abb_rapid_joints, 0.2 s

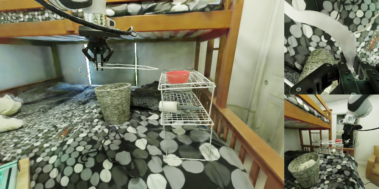R joints -14 -22 24 -124 21 109 -67, 458 156 441, 5 21 -98, -93 36 2, 17. Camera 226 -487 511, 57 77 -30, 80 -60 -1
MoveAbsJ [-14.3,-22.0,23.8,-124.2,21.4,108.7,-67.1], vmax, fine, tool0;
g_MoveTo 17.5;

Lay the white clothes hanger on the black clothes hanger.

MoveAbsJ [-12.8,-26.6,24.0,-133.8,24.7,115.6,-68.0], vmax, fine, tool0;
g_MoveTo 0.0;
